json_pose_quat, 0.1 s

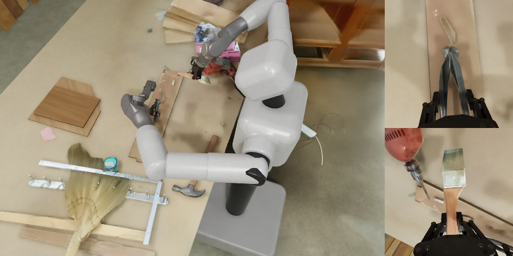R 383 -294 140, 37 -15 -92, -47 82 -32, 18. L 508 -54 72, 5 -50 -86, -99 -11 0, 49. Camera 46 644 1210, 19 -51 -84, -94 -34 0
{"right": {"position": [0.383, -0.294, 0.140], "rotation": [0.161, -0.269, 0.941, -0.127], "gripper": 0.018}, "left": {"position": [0.508, -0.054, 0.072], "rotation": [0.175, 0.721, -0.642, 0.193], "gripper": 0.049}}

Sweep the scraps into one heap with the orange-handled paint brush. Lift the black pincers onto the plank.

{"right": {"position": [0.400, -0.302, 0.146], "rotation": [0.203, -0.196, 0.951, -0.129], "gripper": 0.000}, "left": {"position": [0.524, -0.057, 0.064], "rotation": [0.171, 0.722, -0.642, 0.193], "gripper": 0.006}}
